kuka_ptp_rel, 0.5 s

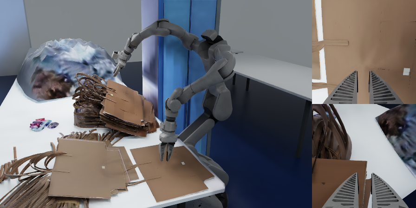R joints 53 24 127 -103 -170 -14 26, 556 -579 361, 35 -48 -81, -25 -88 41, 33. L joints -21 68 127 -107 -13 37 -40, 480 376 60, 16 7 -98, -99 0 -16, 29. Camera 1016 1682 920, -32 -88 -34, -94 35 0

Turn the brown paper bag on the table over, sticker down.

R: GRIP(34.7)
L: PTP_REL {A1 3.75, A2 -8.22, A3 -4.23, A4 14.44, A5 -2.40, A6 -6.56, A7 0.87}
L: GRIP(30.0)
